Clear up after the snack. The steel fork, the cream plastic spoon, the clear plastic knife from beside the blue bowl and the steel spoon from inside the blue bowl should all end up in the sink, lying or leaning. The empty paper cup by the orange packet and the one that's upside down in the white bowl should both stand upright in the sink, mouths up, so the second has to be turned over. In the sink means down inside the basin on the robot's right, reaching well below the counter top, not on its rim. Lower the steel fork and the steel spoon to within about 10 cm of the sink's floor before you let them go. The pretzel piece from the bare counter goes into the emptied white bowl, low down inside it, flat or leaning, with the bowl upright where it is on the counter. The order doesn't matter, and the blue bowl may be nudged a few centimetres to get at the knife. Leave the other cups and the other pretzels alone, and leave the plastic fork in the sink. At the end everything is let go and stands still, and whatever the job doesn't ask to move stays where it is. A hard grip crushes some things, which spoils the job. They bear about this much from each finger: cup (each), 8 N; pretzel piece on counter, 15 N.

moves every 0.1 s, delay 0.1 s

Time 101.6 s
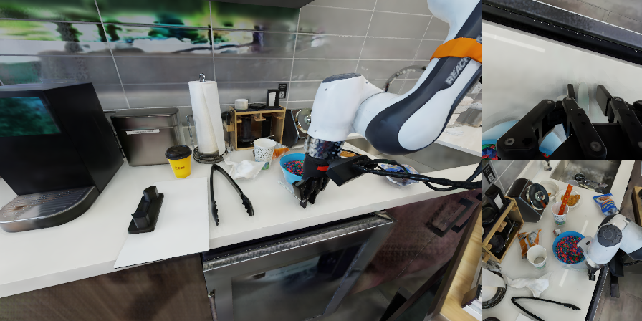C529 R551593344500600500412500452034e621438328

R500499500500500500466
R500499500500500500469
R500500499500500500479
R501497499500500500487
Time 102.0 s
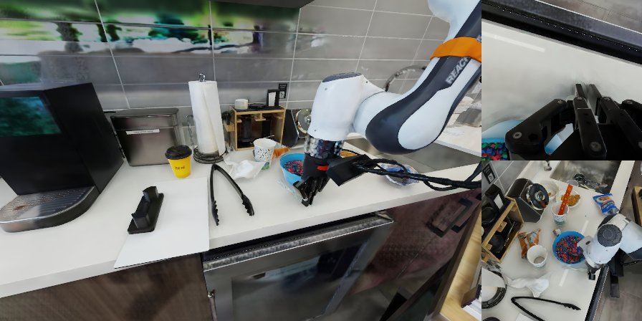C529 R551593344500600500412500452013e622438327

R501497499500500500487
R501497500500500500487
R501497499
R501497500
R501497500
R501497499
R499492498
R497487497
R495476496
R494467494
R495456493
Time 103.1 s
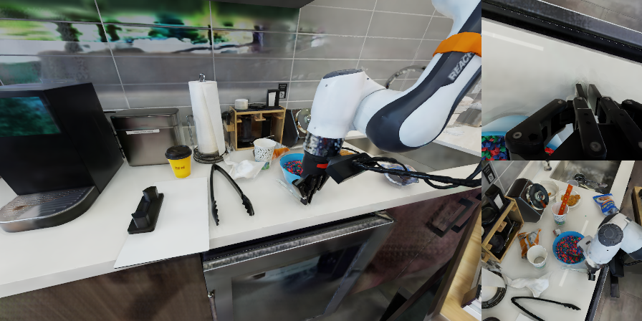C529 R549590344499600501412499452013e623437326

R497449494
R501449497
R504451499
R507461500
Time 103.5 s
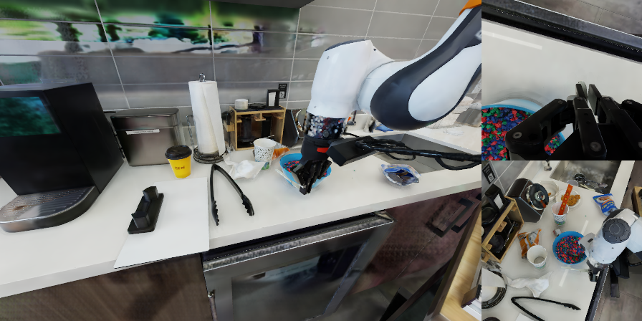C529 R546577342498600501412499453013e628432321

R509469499
R509481498498499498490
R509490498498499498490
R509495498498499498490
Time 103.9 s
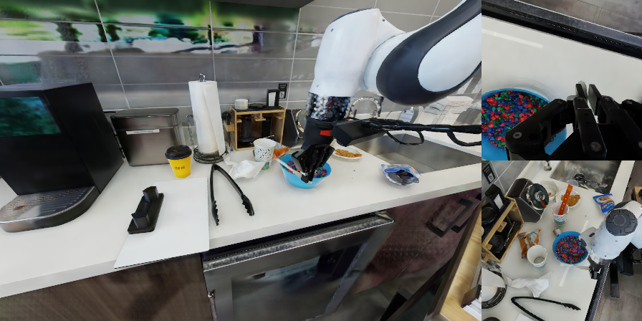C529 R546569342498600501412499453013e633428317

R509498498498499498490
R508498498498498498490
R507497498
R506497498
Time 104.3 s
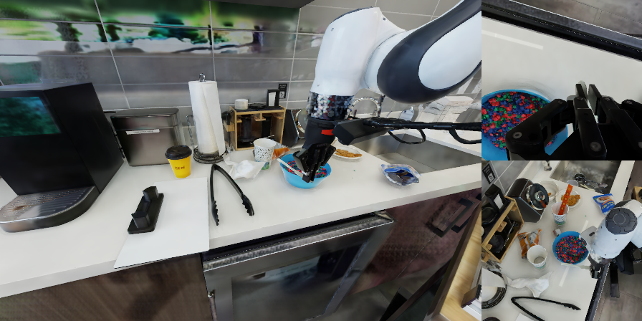C529 R547569342499600500412499453013e634428317

R504497499
R502498499
hold
hold
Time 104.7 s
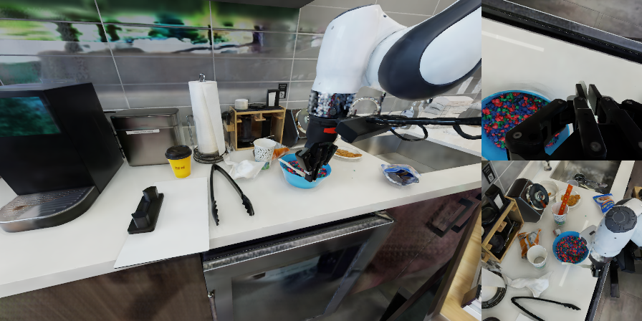C529 R548568342500600500413500452013e635427317

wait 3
R507499503500502500490
R515497505
R538493511501506500490
R558488516501508500490
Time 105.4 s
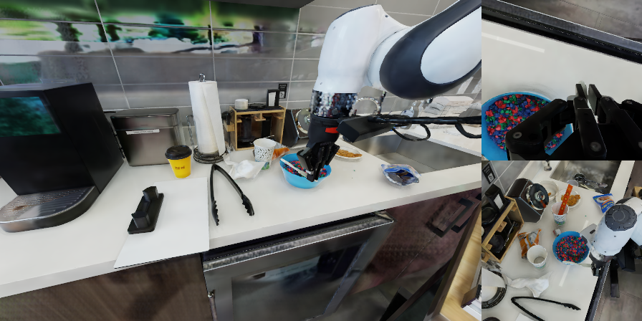C529 R550568342500600499412500453013e636427316

R577483522502510501490
R588480526502512501490
R593481531503512502490
R593483534504513502490
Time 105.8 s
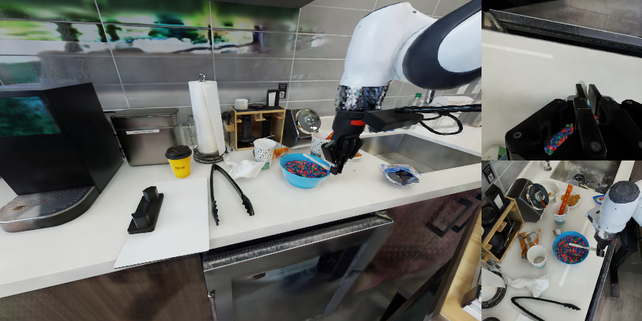C529 R571565348502600497407501463013e647422309

R591488539504513502490
R588492542503513502490
R585496545503512503490
R583499547503512503490
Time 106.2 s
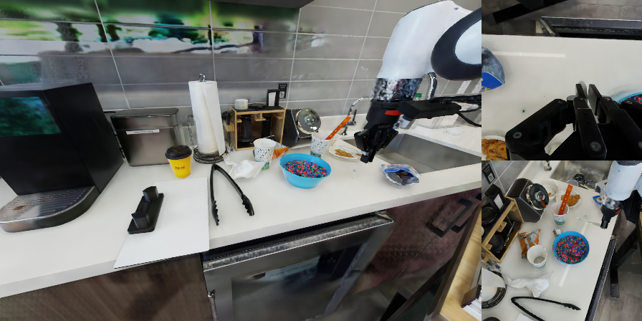C529 R599563360502600498403502476013e659419300

R581501549503512502490
R581502551503512501490
R581502553503512501490
R582503554503512500490
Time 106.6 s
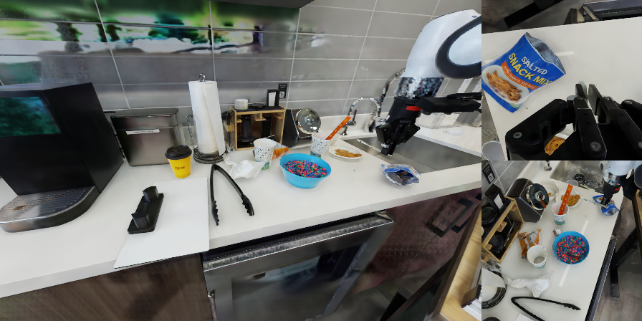C529 R624563373500600497401500489013e664419298

R581507555503511500490
R580512557503510499490
R577521560502508499490
R575530562501507498490
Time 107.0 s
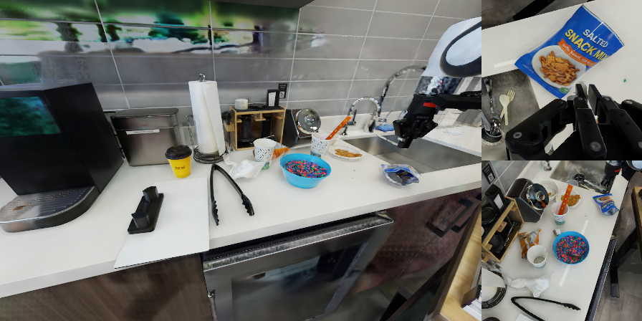C529 R648563386498600499400498502013e667419302

R572542564500505497490
R570552565500504497490
R567563566500502497490
R566571566500501497490
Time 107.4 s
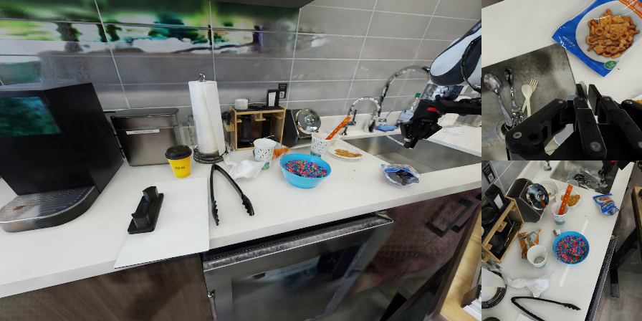C529 R668571400497600500400497509013e666422320

R565576566500500496490
R564579566500499496490
R559582560500498497490
R555584555
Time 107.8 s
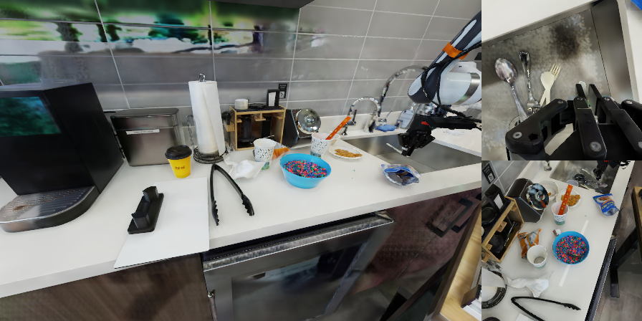C529 R686588414498600500400498510013e667434344

R549587543
R543589534
R536585524
R530581518
